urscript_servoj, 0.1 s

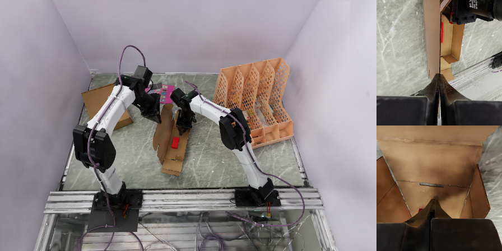R joints 40 139 117 -62 -5 53, 335 34 16, 3 14 -99, -21 -97 -14, 0. L joints -18 99 94 -69 22 -13, 302 131 187, 12 -44 -89, -17 -89 42, 1. Camera -183 45 949, 51 -5 -86, -2 -100 4
servoj([0.7032, 2.4299, 2.0492, -1.0826, -0.0918, 0.9198]) # right
rq_move(255) # right
servoj([-0.3152, 1.7347, 1.6427, -1.2034, 0.3791, -0.2283]) # left
rq_move(251) # left

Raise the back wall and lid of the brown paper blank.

servoj([0.7058, 2.4566, 2.0371, -1.0856, -0.0703, 0.9204]) # right
servoj([-0.2870, 1.7107, 1.5964, -1.1777, 0.4050, -0.1849]) # left
rq_move(255) # left
